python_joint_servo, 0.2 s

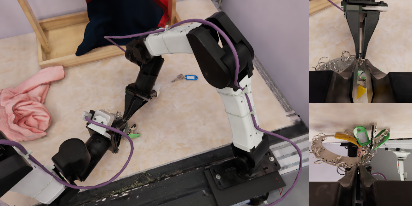R joints 28 122 85 -63 -42 69, 244 -21 72, -44 54 -72, -73 -68 -6, 6. L joints -60 99 12 82 -13 -2, 219 6 85, 68 -72 -9, -73 -69 1, 14. Camera -118 3 724, 50 -15 -85, -30 -95 -1
right.servo_j([0.482, 2.131, 1.478, -1.102, -0.737, 1.212])
right.gripper.move(0.006)
left.servo_j([-1.045, 1.733, 0.209, 1.429, -0.223, -0.030])
left.gripper.move(0.014)

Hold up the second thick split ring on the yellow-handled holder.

right.gripper.move(0.000)
left.servo_j([-1.048, 1.742, 0.206, 1.428, -0.219, -0.030])
left.gripper.move(0.013)
